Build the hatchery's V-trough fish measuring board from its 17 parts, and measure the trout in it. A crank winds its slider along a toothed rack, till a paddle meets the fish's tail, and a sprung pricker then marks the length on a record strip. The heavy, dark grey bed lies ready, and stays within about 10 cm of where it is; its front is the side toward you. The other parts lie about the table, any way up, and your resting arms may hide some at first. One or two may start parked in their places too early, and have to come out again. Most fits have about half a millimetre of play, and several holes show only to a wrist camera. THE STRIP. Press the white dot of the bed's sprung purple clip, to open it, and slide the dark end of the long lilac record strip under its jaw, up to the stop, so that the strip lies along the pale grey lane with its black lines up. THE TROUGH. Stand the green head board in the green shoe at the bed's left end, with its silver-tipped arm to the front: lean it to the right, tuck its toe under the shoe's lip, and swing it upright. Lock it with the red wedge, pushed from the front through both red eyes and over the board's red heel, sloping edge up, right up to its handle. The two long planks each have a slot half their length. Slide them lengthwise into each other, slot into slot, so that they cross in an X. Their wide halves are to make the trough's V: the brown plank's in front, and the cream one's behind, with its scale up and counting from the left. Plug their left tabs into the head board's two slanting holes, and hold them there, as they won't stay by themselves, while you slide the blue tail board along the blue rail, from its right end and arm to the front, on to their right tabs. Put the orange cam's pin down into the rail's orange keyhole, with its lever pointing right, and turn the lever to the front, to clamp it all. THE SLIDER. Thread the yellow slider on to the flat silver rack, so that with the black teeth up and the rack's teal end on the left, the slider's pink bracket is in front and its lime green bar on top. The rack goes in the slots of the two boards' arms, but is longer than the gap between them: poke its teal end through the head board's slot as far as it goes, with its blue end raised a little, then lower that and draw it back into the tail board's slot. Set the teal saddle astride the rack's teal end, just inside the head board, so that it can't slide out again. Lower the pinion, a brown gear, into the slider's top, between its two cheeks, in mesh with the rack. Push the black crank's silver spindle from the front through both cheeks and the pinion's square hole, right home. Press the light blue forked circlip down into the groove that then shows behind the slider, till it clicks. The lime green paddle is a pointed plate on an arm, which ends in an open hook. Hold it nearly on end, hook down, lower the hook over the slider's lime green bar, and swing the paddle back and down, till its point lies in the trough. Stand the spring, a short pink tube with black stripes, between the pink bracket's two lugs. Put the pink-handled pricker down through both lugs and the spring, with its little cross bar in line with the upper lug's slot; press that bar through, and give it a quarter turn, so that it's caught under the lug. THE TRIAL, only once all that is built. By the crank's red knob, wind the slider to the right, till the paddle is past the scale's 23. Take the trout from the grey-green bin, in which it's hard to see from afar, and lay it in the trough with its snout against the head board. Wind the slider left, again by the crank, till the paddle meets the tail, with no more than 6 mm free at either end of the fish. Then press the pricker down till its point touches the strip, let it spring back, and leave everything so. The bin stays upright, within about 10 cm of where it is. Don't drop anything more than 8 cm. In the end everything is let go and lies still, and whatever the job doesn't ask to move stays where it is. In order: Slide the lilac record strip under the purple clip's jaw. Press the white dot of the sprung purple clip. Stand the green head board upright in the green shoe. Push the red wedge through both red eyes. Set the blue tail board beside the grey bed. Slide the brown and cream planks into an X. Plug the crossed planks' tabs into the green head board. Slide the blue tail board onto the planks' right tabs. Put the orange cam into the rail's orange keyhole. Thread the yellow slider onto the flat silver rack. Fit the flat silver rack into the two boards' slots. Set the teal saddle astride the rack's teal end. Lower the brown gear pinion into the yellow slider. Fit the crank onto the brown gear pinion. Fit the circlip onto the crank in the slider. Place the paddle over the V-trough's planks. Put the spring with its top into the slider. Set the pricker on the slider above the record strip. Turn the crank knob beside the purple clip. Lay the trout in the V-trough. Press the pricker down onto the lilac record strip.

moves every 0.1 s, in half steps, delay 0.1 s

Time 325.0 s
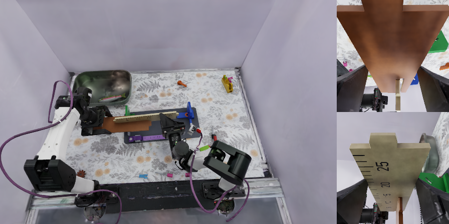C561 R497692349482490598500600510080 L432697341512599510491491599080

R540502512498518502490
R540502512498518502490
R538502512498518502490
R535502514498518502490
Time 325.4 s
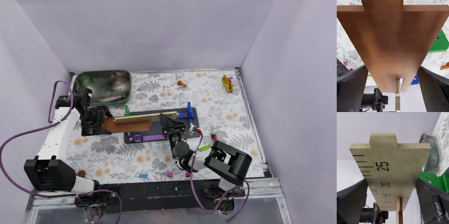C561 R498692349481490598500600510080 L432697340512599510492491599080

R533502514498518502490
R529502513498518502490
R528502511498516502490
R526502511498516502490
R524502511498514502490
R524502511498514502490
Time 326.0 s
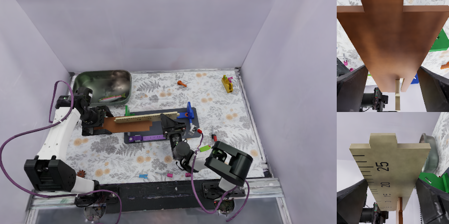C561 R498692349482491598500600510080 L433697341513599510492491599080

R520502509498512502490 L496502498
R516502507500510500490 L494502494
R512502507500506500490 L494502492496500504490
R506500504 L494504490494502504490
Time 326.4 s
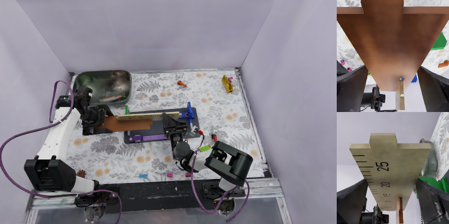C561 R501692350487491599499600509080 L433697342514598512490489599080

L495504488494502504490
R488500495502494498490 L494502490496504504490
R484498495502492498490 L496500490496504504490
R486498495502494498490 L496500490
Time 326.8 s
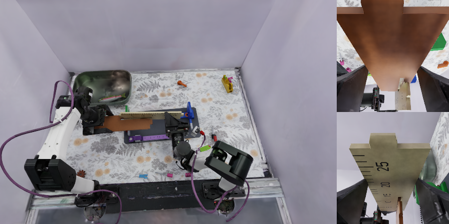C561 R503692351491491599499600509080 L433697342513598512490490599080

R488498495 L496500492
R488500495 L498502494
R488500495 L498502496
R490500498 L498502496
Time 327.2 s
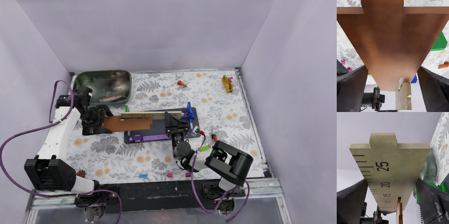C561 R503692351491491599499600509080 L433697341513599511490491599080

R492500498 L498502496
R492500498 L498502496
R492500500 L498502498
R494500500 L498502498
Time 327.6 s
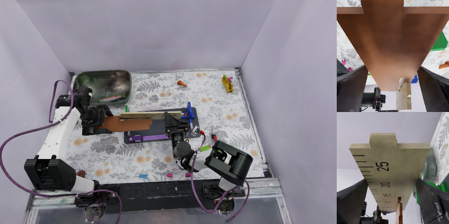C561 R503692351490491599499600509080 L433697341513599511491491599080

R494500500
R494500500
R494498500
R494498500
R496498500
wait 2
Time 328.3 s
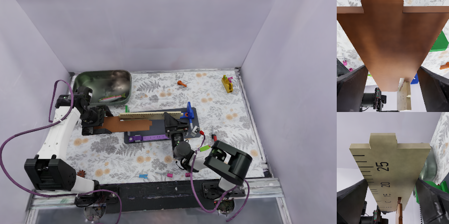C561 R502692350490491599499600509080 L432697341512599510492491599080

hold
R494500498498496500490
R488502493
R486502491498494498490
R484502489498492500490
R484500489496492500490 L504500504
R486500491496494500490 L504500506
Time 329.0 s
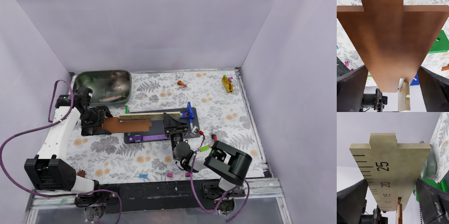C561 R501692350488491599499600509080 L432697340511599509492492599080

R490500494 L504498506
R496498496 L504498508504496496490
L506498506504496496490
R506498500 L506498504
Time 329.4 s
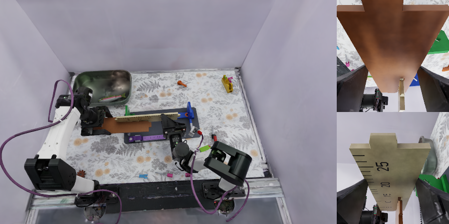C561 R499693349485491598499600509080 L432698340511599508493492599080

R506498500 L504500504
R506498500 L502500504
R506500500 L502500504
R504500500 L502498504
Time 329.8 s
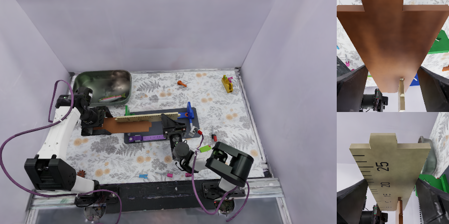C561 R499692349485492599500600508080 L432698340511599508493492599080

R504500500 L502498504
R504500500
R504500500 L500496498
R504498500 L498496498
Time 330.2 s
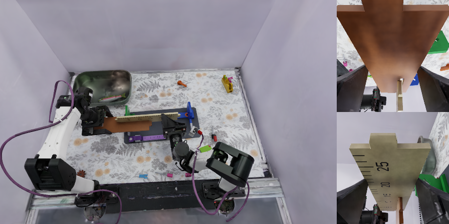C561 R499692349485493599500600507080 L432698341512599510491491599080

R504498500 L498496498
R504498500 L500496498
R504500500
R504500500
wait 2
R508500504
R514498509502504498490
R516498509
R512498507
R512498507
R512498507
R512498507
R512498507
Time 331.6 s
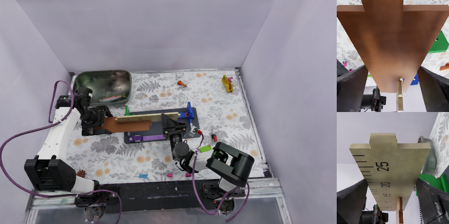C561 R499692349485493599500600507080 L432698341512599510491491599080

R510498504
R506500502
hold
hold
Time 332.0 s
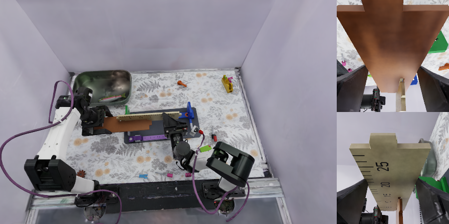C561 R501692350486492599500600508080 L432698341512599510490491599080

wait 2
R496502500
R492502502498496498490
R492502504
R490500504
R484502501
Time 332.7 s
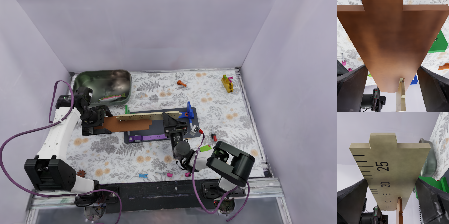C561 R501692350486492599500600509080 L432698341512599510490491599080

R480502499
R474506499
R470506499
R472506501
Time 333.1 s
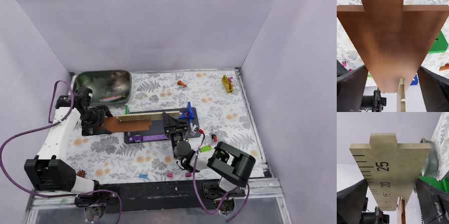C561 R501691350485491598499600509080 L432698341511599510491491599080

R476510503
R478514503496500496490
R478514503496500494490
R478514503496500494490
R480514503496500494490
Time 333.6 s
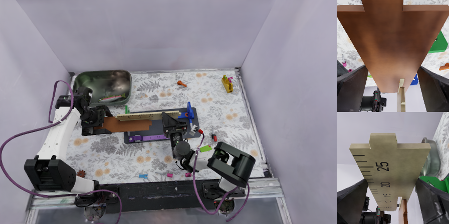C561 R500690350485490598498600510080 L432697341511599511491490599080

R484516503496500494490
R488514501496498494490 L504500498
R490512500496498496490 L508498496
R494512500496498494490 L508498496
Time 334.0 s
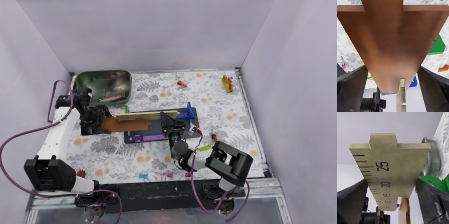C561 R498690350486491599498600509080 L431698341509599511490490599080

R494512500496498496490 L508498496
R494512498498498496490 L510498496
R496510498 L510498496
R496510498 L510498496
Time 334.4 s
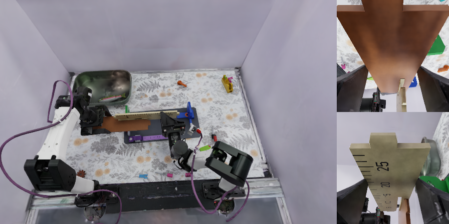C561 R498690350486491599498600509080 L430698341509599511490490599080

R496510498 L510498496
R496510498 L508498496
R496508498 L508498496
R496508498498498494490 L510498496
R496506498498498494490 L510498496
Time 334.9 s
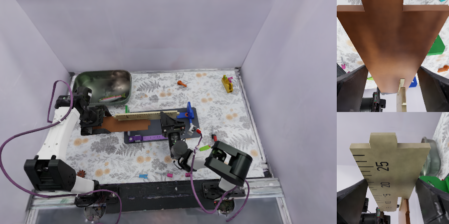C561 R498691350486491599498600508080 L430698341509599511490490599080

R496506498498498494490 L508498496
R496506498498498494490 L508498496
R496506498498498494490 L508498496
R498506498 L508498496
R498506498 L508498498
R498506498 L508498498
R498506498 L508498498
R498508498 L508498500
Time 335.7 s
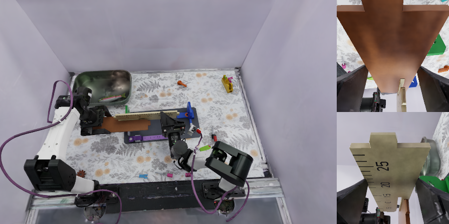C561 R498690350486492599498600508080 L430698341509599511490490599080

R496508498 L506498500
R498508500 L506498500
R498508500 L506498500
R498506500 L506498500
R498506498 L506498500
R498506500 L506498500
R498506500 L506498500
R500506496500500496490 L506498502
R504508494500504496490 L506498502
R502510494500504494490 L506498502
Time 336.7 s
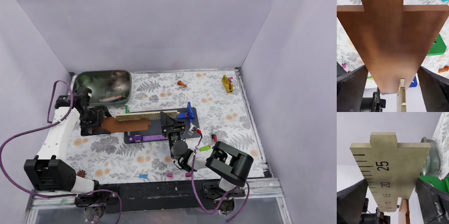C561 R498690350486492599498600508080 L431698341509599510490491599080

R502512494498502494490 L506498502
R500514496498502494490 L506498502
R498516496498502494490 L506498504
R492514496498502494490 L506498504
